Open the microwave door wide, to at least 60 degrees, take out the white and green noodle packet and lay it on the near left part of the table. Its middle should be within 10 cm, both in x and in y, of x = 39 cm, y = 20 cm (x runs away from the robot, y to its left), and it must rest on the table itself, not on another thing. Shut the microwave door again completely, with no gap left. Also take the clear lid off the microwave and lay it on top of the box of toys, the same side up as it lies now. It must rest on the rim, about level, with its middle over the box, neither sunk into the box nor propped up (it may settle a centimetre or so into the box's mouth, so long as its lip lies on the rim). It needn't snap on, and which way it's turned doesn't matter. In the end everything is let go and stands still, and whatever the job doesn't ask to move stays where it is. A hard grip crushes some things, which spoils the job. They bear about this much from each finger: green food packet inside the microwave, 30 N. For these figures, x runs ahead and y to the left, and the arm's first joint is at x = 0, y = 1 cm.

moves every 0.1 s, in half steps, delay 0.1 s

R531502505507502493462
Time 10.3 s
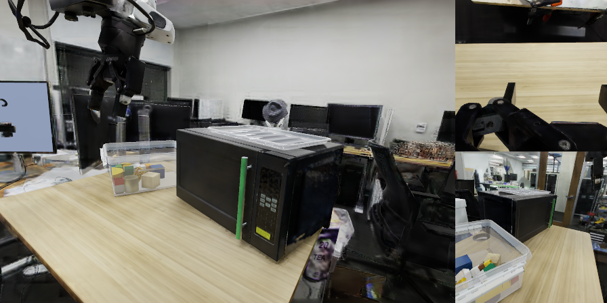C514 R441515355481596480418496557088e360428297

R560504508514506487462
R587506509519508482466
R574506503516508487475
R580506504516506487484
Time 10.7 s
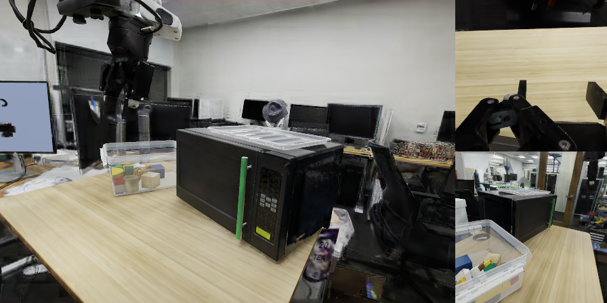C514 R448516356487598486419498559062e361428297

R585504510518506485493
R598504513521506482500
R577502509518504487500
R581502508518506487500
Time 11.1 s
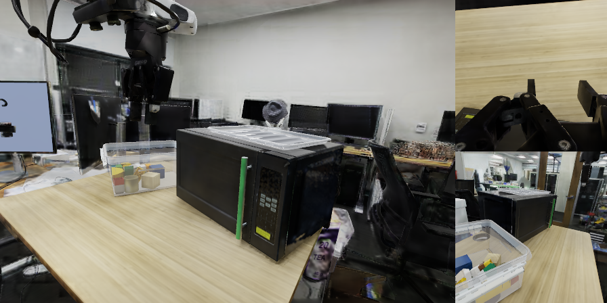C514 R460517358496600495422500562050e363427298

R587502511520506484500
R598504513521506482500
R579504509518504487500
R581504508518504487500
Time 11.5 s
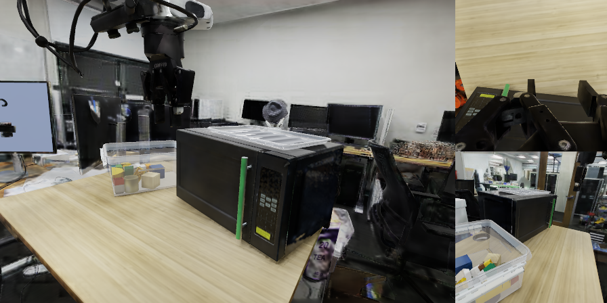C514 R470517359503600503424501565050e365427299

R587504511520506484500
R595502512519506482500
R581504508516504487500
R574504505514504489500
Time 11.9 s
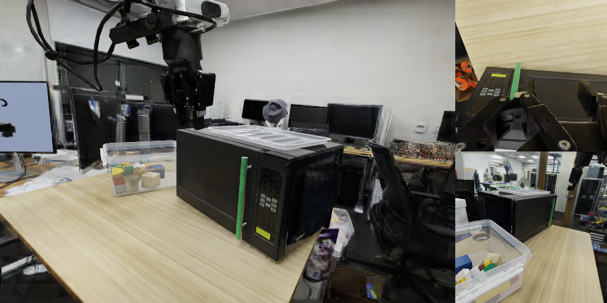C514 R483518361513598513427501568050e369427302

R566502507512502490500
R562500505512502490500
R554500505510502490500
R547500502509502492500
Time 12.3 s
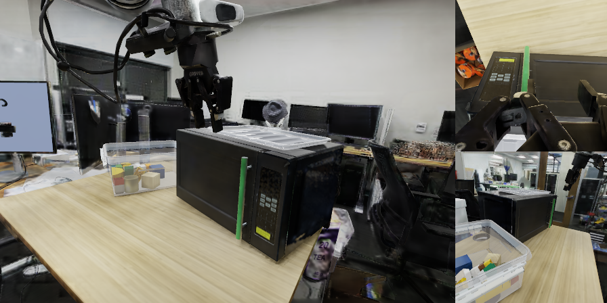C514 R492519362518597519429500570050e372428305

R539500501507500493500
R535500500505500493500
R533500500505500495500
R531500501505500495500
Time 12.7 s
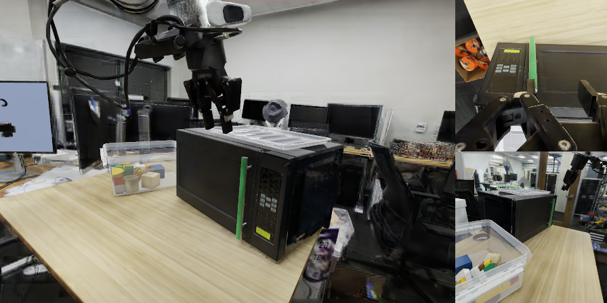C514 R496519363522595521430500571050e374428306

R531500501505498495500
R526500499505498495500
R520500499
R514500500
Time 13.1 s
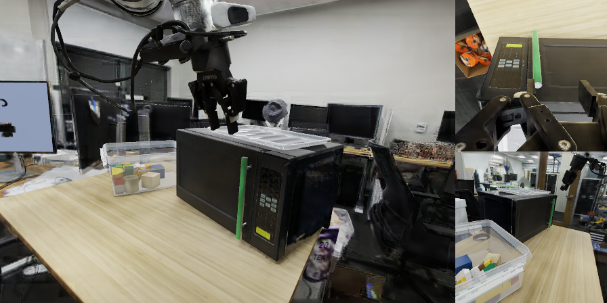C514 R499519363524594523430500572050e375428307

R512498498
R510498498
R510498498
R506500499
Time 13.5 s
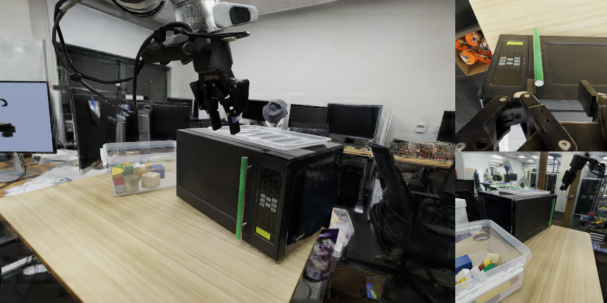C514 R500519363524594524430500571050e376428307

R504500499
hold
hold
hold
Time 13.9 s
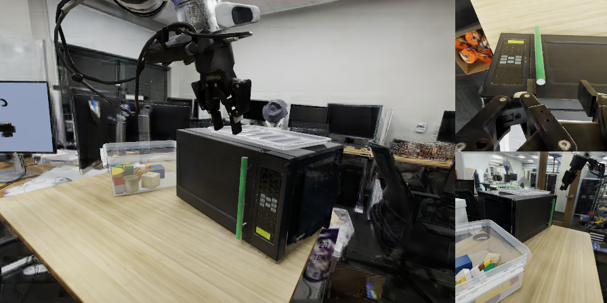C514 R501519363524594524429500571050e376428308

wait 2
R514524510498500502500
R530548519496502503500
R536560522
R545570527494502503500
R544568529
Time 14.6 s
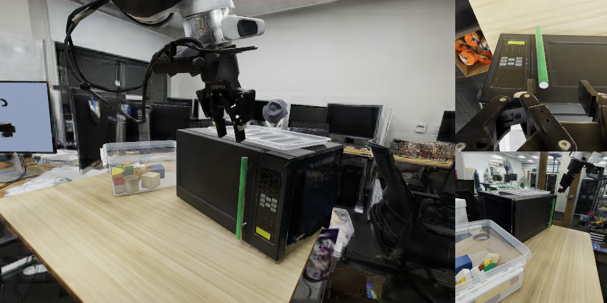C514 R503524364523594524430499571050e380429312

R542560529
R533546527496500501500
R524538522
R518530519
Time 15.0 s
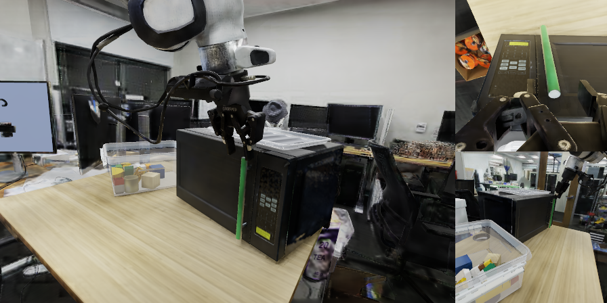C514 R508533367522595522430500572050e387432319

R511526518
R509522515
R506520513
R504518513
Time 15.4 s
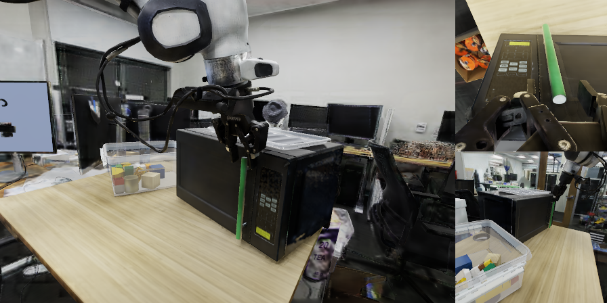C514 R511538368522595521431500572050e390434323

R504516513
R504516513
R502510512
R501506508
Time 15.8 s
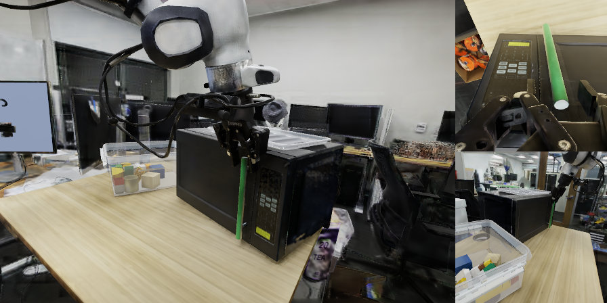C514 R511540369522595521431500572050e391435324

R501502508
R499498506
R499498506
R499498506
R499498504
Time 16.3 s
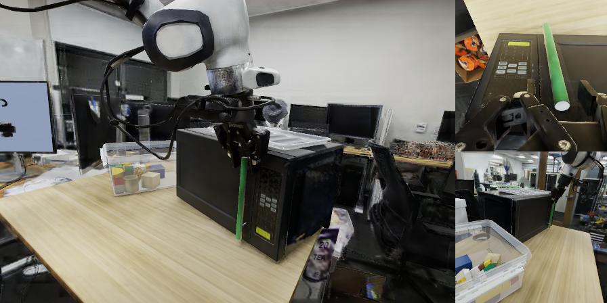C514 R512541370522595521430501572050e392435325

R499500504
hold
R498500500500500502460
R500500498500502502460
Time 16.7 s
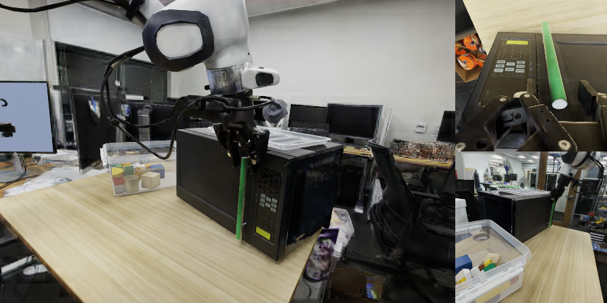C514 R512541370522595521430501572050e392435325

R500500498500500502460
R498500500500500502463
R498500500500500502471
R498500500500500502481
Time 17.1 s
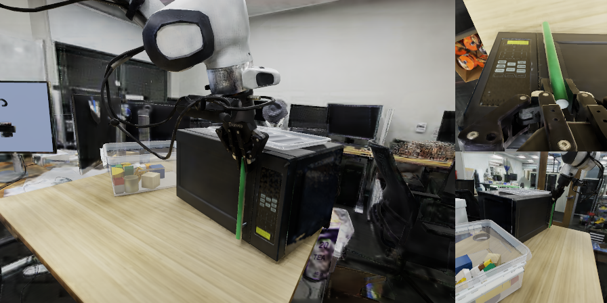C514 R512541370522595521430500572018e392435325

R498500500500500500484
R498500500500500500484
R498500500500500500484
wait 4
R473500482498510502490
R449500466497522505490
R424500448497532505490
R422500447495528505490
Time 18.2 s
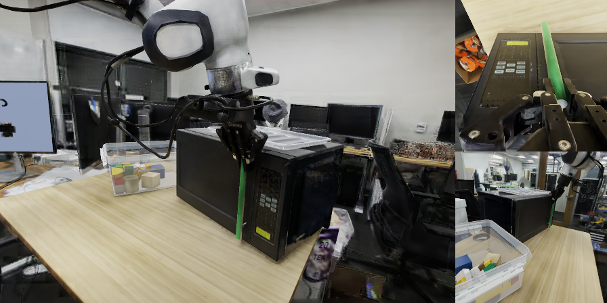C514 R511541370523595520434500575016e391435324

R396500437495528507490
R374500429498530511490
R361500425498534511490
R384500441499526508490
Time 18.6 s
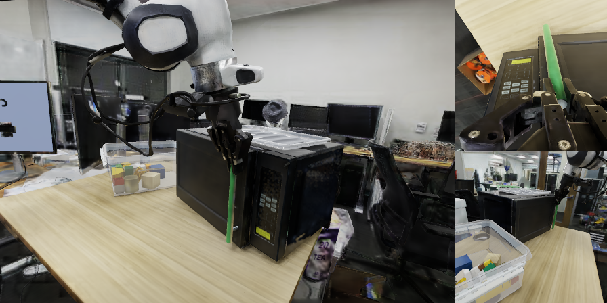C514 R504541364524596515446501584016e386432319

R390500452499526506490
R392500460499528504490
R386500461497532505490
R403498468499526504490
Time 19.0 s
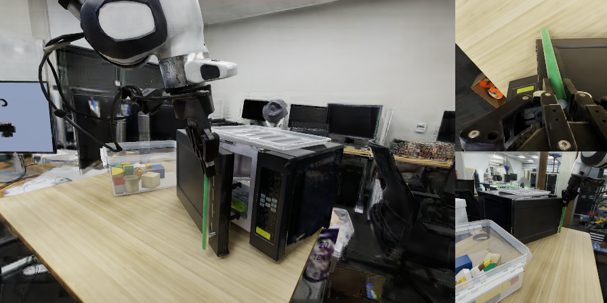C514 R491541358523597510458500591016e377429310

R398498473499528504490
R392498476499530506490
R380498476497534507490
R399498481499526504490
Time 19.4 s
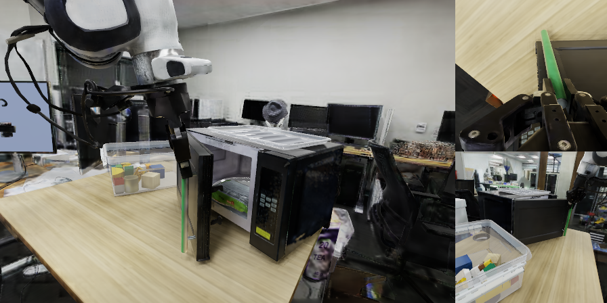C514 R481541355522597507470500595016e371427304

R396498488499526504490
R391498491499528504490
R381498494497532505490
R402498497498526502490
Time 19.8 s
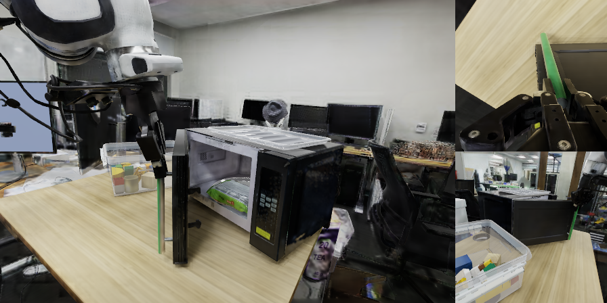C514 R469541353520598504484499599016e362427298

R399498501498528502490
R397498506498528502490
R388498509498532502490
R408498510500526502490
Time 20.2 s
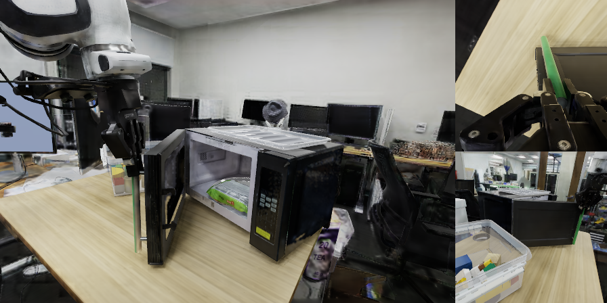C514 R456541353517599501498500600016e354428294

R407498516500526502490
R404496521502530502490
R395496525503534504490
R412496521503526504490
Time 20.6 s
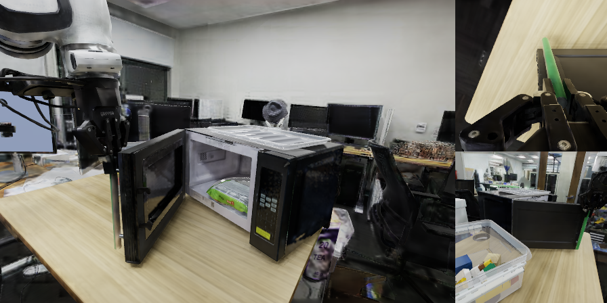C514 R443541355514599497514501599016e346430290

R411496528505528503490
R409496534505530503490
R403496537505532503490
R417496535505526503490
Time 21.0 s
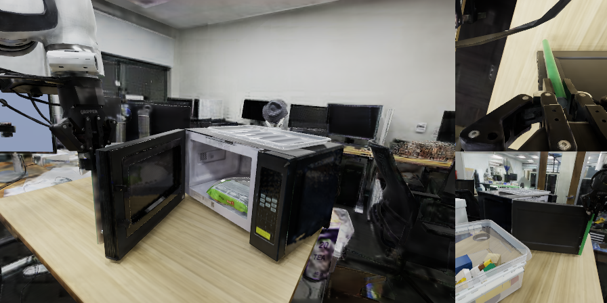C514 R432541358512599495528502596016e341432288

R427496533505524503490
R438496531505522503490
R444496530504520501490
R450496527504518501490
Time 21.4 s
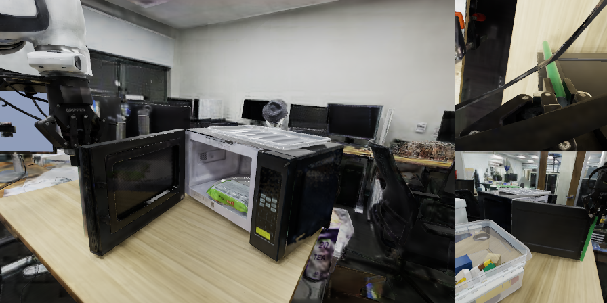C514 R423541362510599494538502593016e338433286

R457496524504514501490
R463496521504512501490
R467496518504510501490
R469496518504510501490
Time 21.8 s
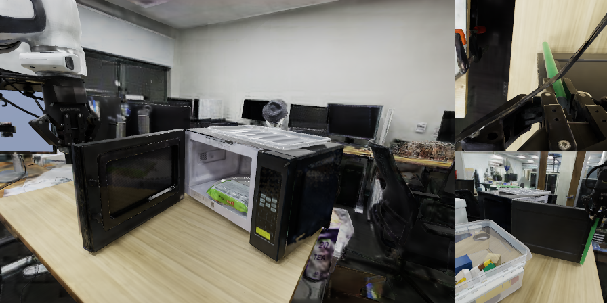C514 R418541365509599494544502590016e337434286

R469496518504510501490
R469496518504510501490
R474496515504508501490
R479496510504506501490
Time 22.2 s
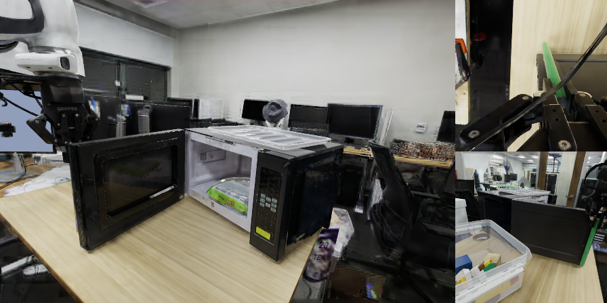C514 R415541367508600494548501588016e336434285

R485496507
R487496504
R487496504
R487496504
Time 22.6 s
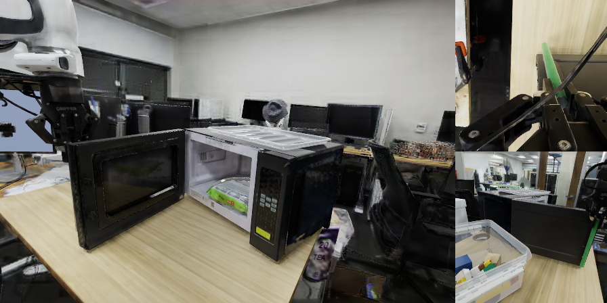C514 R415541368508600495549501587016e336434285

R489496504
R492496501
R496496499
R497496496
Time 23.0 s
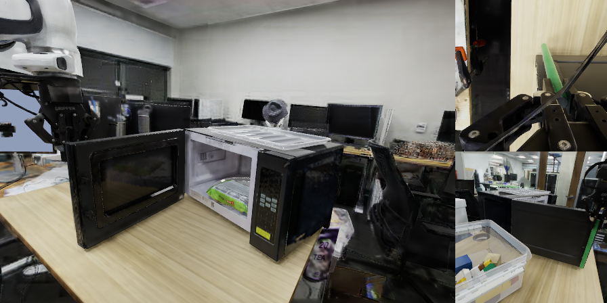C514 R413541369507600495550501587016e337434285

R499496496
R501496496
R501496494
R501496494
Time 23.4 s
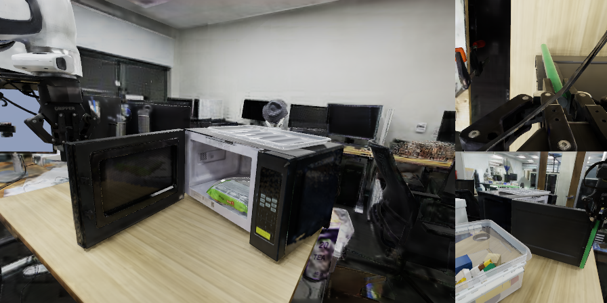C514 R413541369507600496550500587016e337434284

R501496494
R501496494
R501496494
R501496494
R501496494500500498524
R501496494500500498524
R501496494500500498524
R501500494498500500516
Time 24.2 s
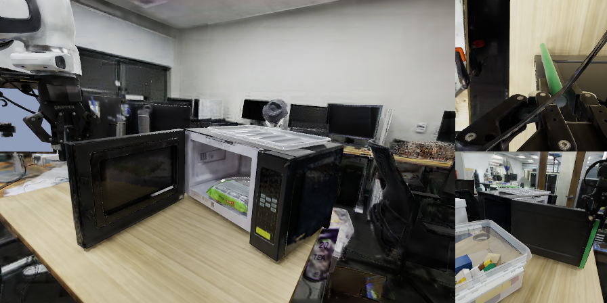C514 R413540369508600497550499587028e336435283

R501506496496500501507
R502510498
R504510499
R504508501
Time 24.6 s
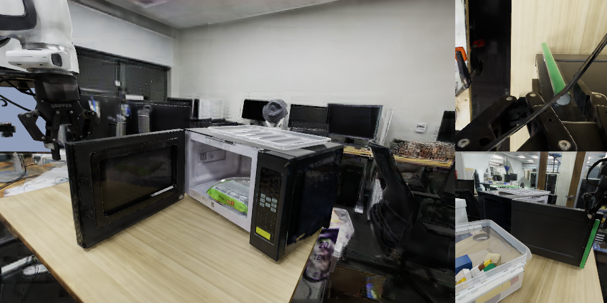C514 R412540368508600497550499586040e335436282

R505506503
R505502503
R507500505
R507496505
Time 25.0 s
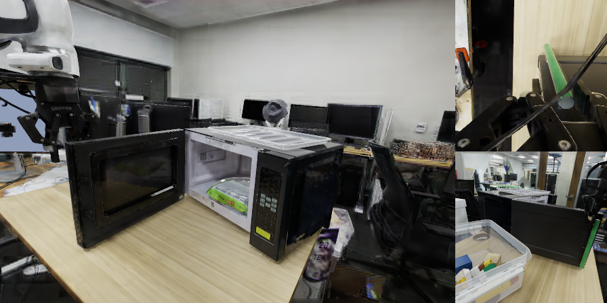C514 R412541368507600495550501586040e336435283

R507446505502494498500
R507398503504488497500
R536374498506472497500
R566368493508460499500
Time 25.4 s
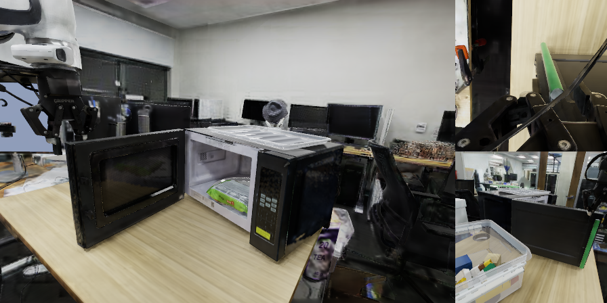C514 R413535369507600496548500588040e336435283

R587414485508458499500
R595460483506460501500
R597496485504462501500
R572510494502474502500
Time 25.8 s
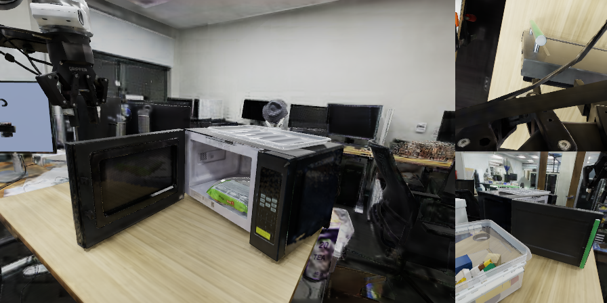C514 R425521368509600503530495595040e337435280

R577518499502474500500
R584520502504472497500
R598522501506470497500
R579518498504476497500
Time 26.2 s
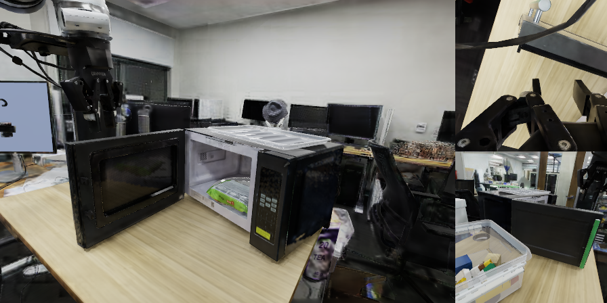C514 R435523368508600505517494598040e344432284

R581520500504476497500
R586522503504474497500
R596524504506470497500
R578518503506476497500
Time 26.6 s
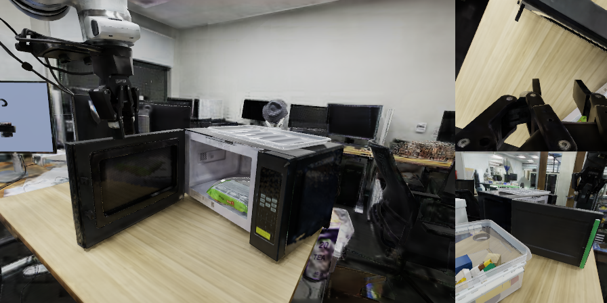C514 R447526367507599508506492599040e351430289

R577524511507476495500
R578528519511474492500
R585534524515470491500
R565528521513478494500
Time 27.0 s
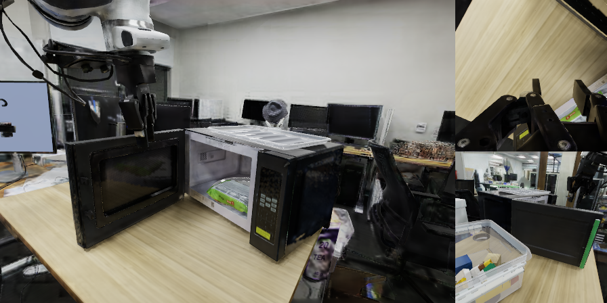C514 R457529366509599510496490599040e358428294

R567534525517478491500
R569538533520478488500
R571540534524476486500
R573548536525476481500
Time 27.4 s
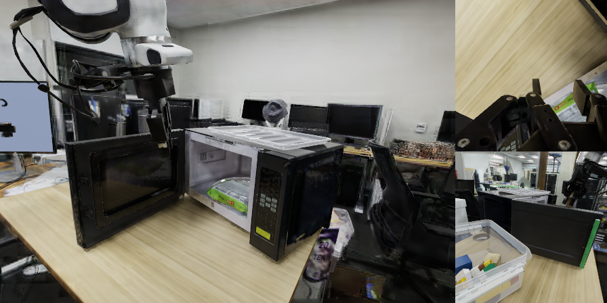C514 R468535369512597519482483597040e366427299

R576554538527476479500
R565548533525482479500
R567552533524482477500
R567550535524482475500
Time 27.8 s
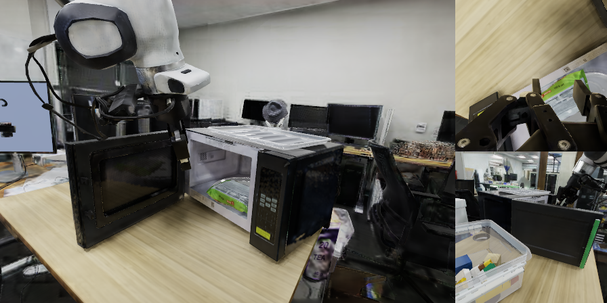C514 R478542374516593534470472591040e374428306

R557536525519486478500
R549530516511490482500
R556532519513488480500
R561536522518488477500
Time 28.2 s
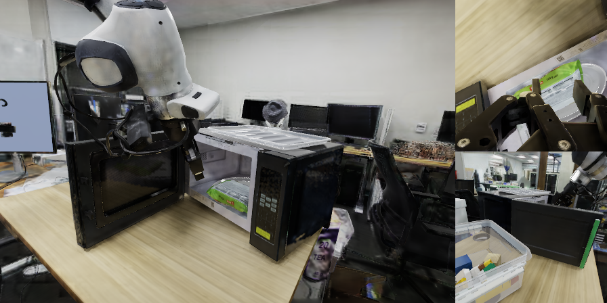C514 R484548379520587545461465585040e380430316

R563540522520486476500
R549534512513490483500
R546530508510490486500
R542522507510492486500
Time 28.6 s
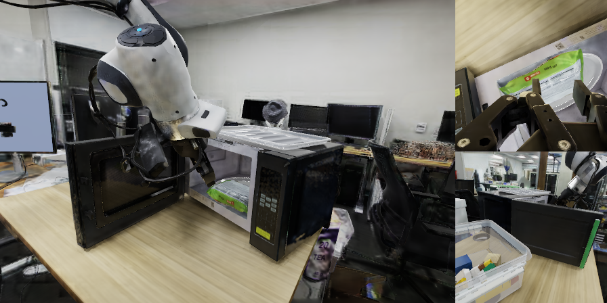C514 R490553383525580554453462579040e385433325

R538518508512492488500
R533518504510494490500
R529516501510496490500
R524514500508496490500
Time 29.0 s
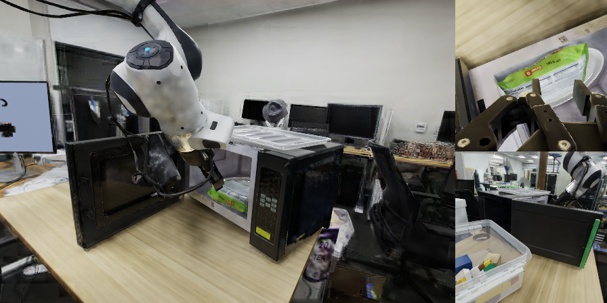C514 R495556385527577559447460575040e389436331

R522514500509496492500
R520512500509496492500
R520512500507498493500
R516508497505500495500
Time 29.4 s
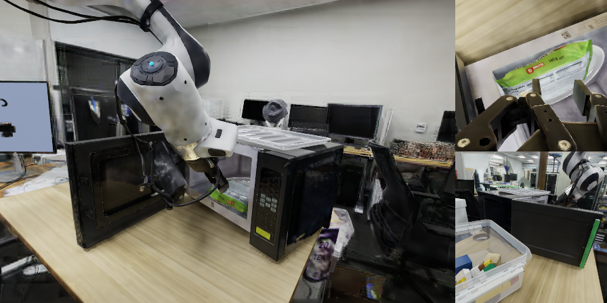C514 R497558386527574562444460572040e391437333

R511504496
R507502495
R505500493
R505498493
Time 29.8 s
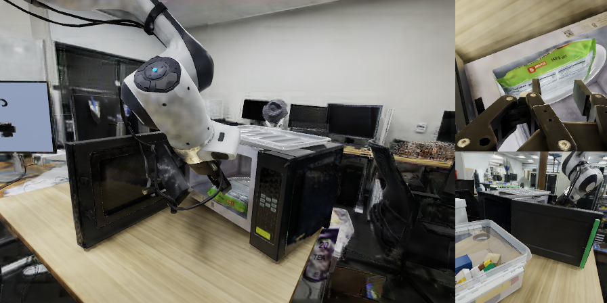C514 R498559387527573563443460572040e392438334

R505498491
R503498491
R501500494
hold
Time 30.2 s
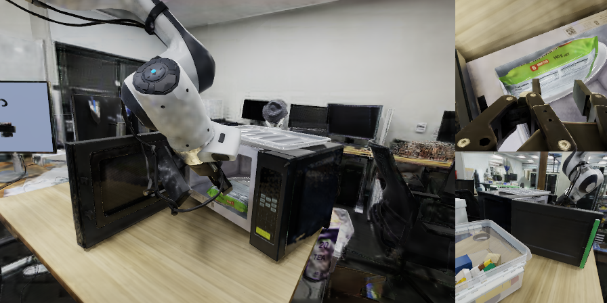C514 R499559386529572563444459572040e393438334

R496500501
R494500501
R494500501
R496500499
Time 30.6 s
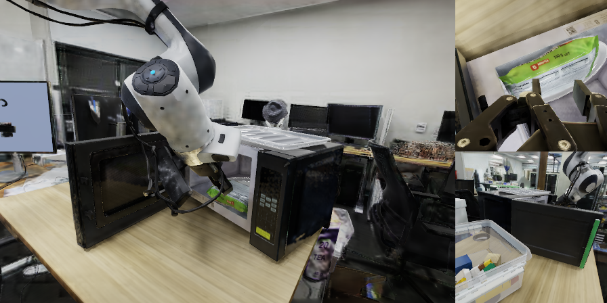C514 R499559386529572563444459572040e393438334

R496500499
R497500496
R498500498
R498498498
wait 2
R508494523501502484460
R516492546504506467460
R524492565502508453464
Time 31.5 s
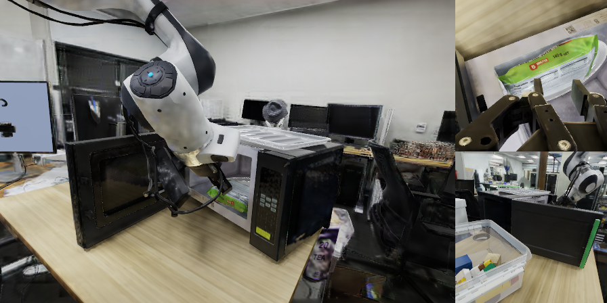C514 R500559388532569565443460571032e393439334

R527496572499510447473
R536504579497512446481
R545510582497512446491
R558524577494510454500
